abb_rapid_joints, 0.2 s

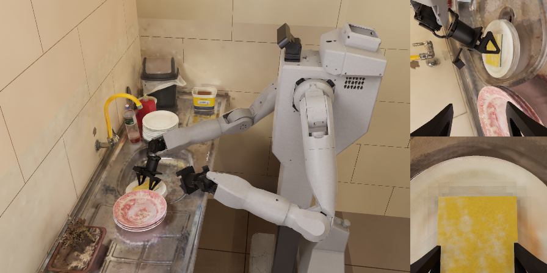R joints -41 5 33 44 16 -40 46, 728 133 -25, 21 50 -84, 86 -51 -9, 67. L joints -11 34 7 -117 -46 -29 47, 527 273 166, 66 -55 -50, -39 32 -86, 54. Torso joints -161. Base. Head 0 44. Camera 232 1597 1315, 11 -82 -56, -99 -14 0
T_ROB_R: MoveAbsJ [-40.5,4.6,32.9,43.6,16.1,-39.7,46.4], vmax, fine, tool0;
T_ROB_R: g_MoveTo 66.5;
T_ROB_L: MoveAbsJ [-11.3,34.1,7.1,-116.7,-45.7,-28.8,46.6], vmax, fine, tool0;
T_ROB_L: g_MoveTo 54.4;
Set_torso [-161.1];
Set_base [0.0,0.0,0.0];
Set_head [0.0,44.3];

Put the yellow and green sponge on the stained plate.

T_ROB_R: MoveAbsJ [-40.8,4.2,34.7,43.7,14.6,-39.8,45.9], vmax, fine, tool0;
T_ROB_R: g_MoveTo 89.6;
T_ROB_L: g_MoveTo 55.4;
